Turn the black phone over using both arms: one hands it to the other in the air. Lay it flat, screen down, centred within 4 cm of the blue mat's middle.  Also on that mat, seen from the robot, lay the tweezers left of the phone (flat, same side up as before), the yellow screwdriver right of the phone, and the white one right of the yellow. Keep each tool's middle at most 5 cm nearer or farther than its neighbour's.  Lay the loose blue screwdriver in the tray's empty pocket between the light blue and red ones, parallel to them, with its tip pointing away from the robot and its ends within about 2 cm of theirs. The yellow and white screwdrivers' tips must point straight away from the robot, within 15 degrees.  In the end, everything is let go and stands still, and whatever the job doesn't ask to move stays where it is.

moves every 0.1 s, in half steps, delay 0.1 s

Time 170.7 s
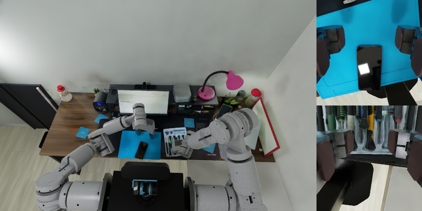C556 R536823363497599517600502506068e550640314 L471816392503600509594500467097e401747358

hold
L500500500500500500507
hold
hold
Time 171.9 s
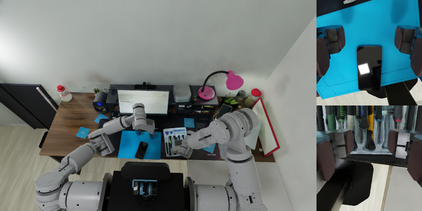C556 R536823363497599517600502506068e550640314 L471816392503600509594500467094e401747358

hold
hold
hold
L500500500500500500505
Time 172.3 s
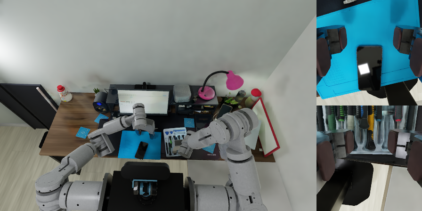C556 R536823363497599517600502506068e550640314 L471816392503600509594500467094e401747358

hold
hold
L500500500500500500505
hold
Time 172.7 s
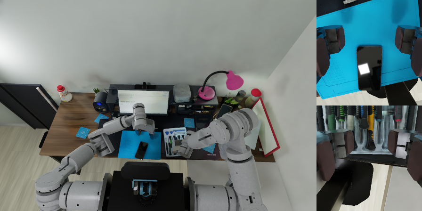C556 R536823363497599517600502506068e550640314 L471816392503600509594500467097e401747358

hold
L500500500500500500507
hold
hold
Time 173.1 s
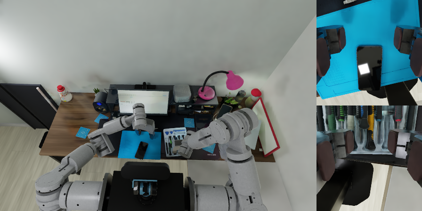C556 R536823363497599517600502506068e550640314 L471816392503600509594500467094e401747358

L500500500500500500505
hold
hold
L500498500500500500505
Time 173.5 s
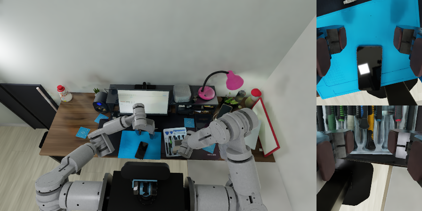C556 R536823363497599517600502506068e550640314 L471816392503600509594500467095e401747358

hold
hold
hold
L499512499500500500460
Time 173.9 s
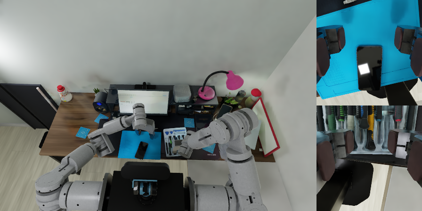C556 R536823363497599517600502506068e550640314 L471816392503600509594500467094e401748358

L499524499500498500460
L497528497
L499518496501500501487
L499518496501500501491
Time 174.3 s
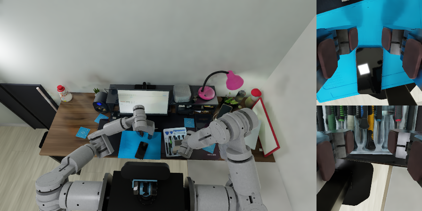C556 R536823363497599517600502506068e550640314 L471819392503600509594500467051e401750357

L499524499500498500515e503528486
L497526497e503530483
L503524494
L500522497500500500509
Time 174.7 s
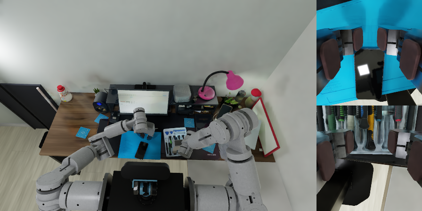C556 R536823363497599517600502506068e550640314 L471824391503599510595500468039e401754355

L499520499
L497522497
L496514490500500500505e503524486
L495506483e506526483
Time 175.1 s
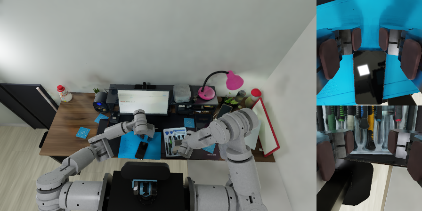C556 R536823363497599517600502506068e550640314 L471829391503599510595501468042e400757354

L497504477
L495502477
L493500476500500500508
L492500474
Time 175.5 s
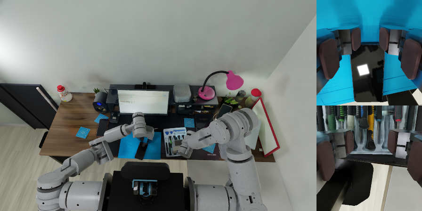C556 R536823363497599517600502506068e550640314 L470829386503599510595500468043e400761351

L492502472
L493500473e504526482
L493500476500500500507e509524480
L496500476
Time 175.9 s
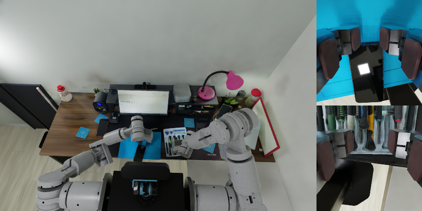C556 R536823363497599517600502506068e550640314 L468829381503599510595501468042e400765349

L496502487
L499500496500500500507
L500478503
L503458509
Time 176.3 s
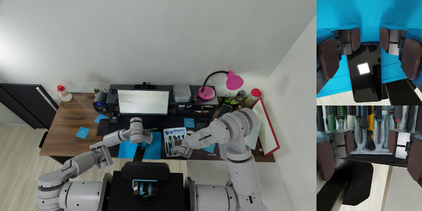C556 R536823363497599517600502506068e550640314 L467829378503599510594500467041e401766348

L494442511
L482436510499496499509
L455434511497494500540
L431434509496492501540
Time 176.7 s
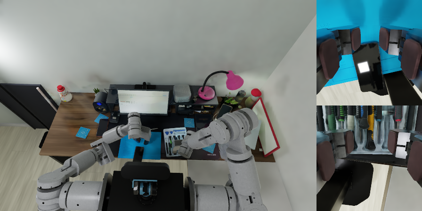C556 R536823363497599517600502506068e550640314 L464817380503600509595500469055e402761351

L418434510496492501528
L415434510497492500515e450462532
L414432509496490499505e440454536
L409430510496490501500
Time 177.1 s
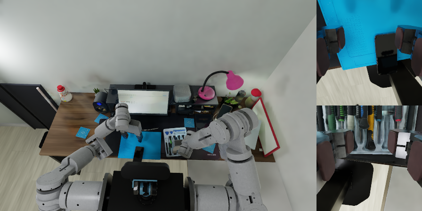C556 R536823363497599517600502506068e550640314 L447804381502600505597500474097e395755356

L415432510496490501500
L416432509497492500506e437444528
L426440508497492500500e426440528
L431448512499492501500
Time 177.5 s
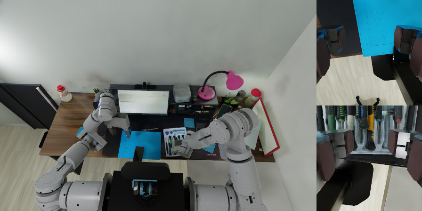C556 R536823363497599517600502506068e550640314 L428790382500600502598500480093e385746361

L452464508499494501507
L470474504e459466509
L486488503e465474507
L490496504500498500505
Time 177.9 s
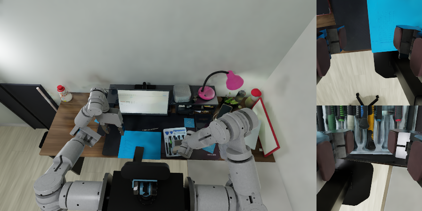C556 R536823363497599517600502506068e550640314 L420783383500600501599500483095e377738363

hold
hold
L500500500500500500505
hold
